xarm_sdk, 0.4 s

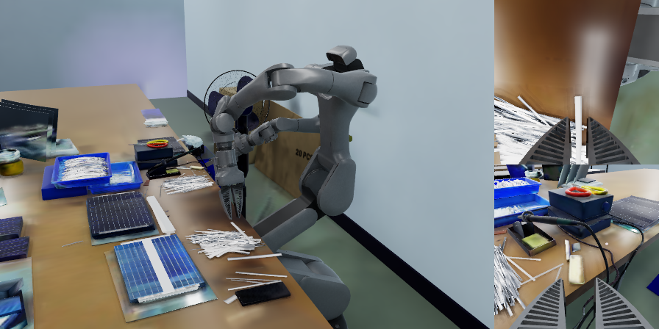R 118 -498 40, 67 -51 -53, -61 -80 0, 41. L 202 118 55, -3 31 -95, -100 -9 0, 22. Base. Camera 690 1599 820, -32 -88 -34, -94 34 0
right.set_servo_cartesian([117.6, -498.1, 40.3, 179.7, -57.9, -37.0])
right.set_gripper_position(293)
left.set_servo_cartesian([201.9, 117.6, 55.3, 179.8, 17.9, -84.7])
left.set_gripper_position(159)
base.move(0.0, 0.0, 0.0)

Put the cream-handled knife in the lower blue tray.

right.set_servo_cartesian([150.5, -514.1, 29.4, 179.9, -57.7, -37.3])
right.set_gripper_position(299)
left.set_servo_cartesian([196.6, 121.3, 37.4, 179.5, 18.4, -82.3])
left.set_gripper_position(166)
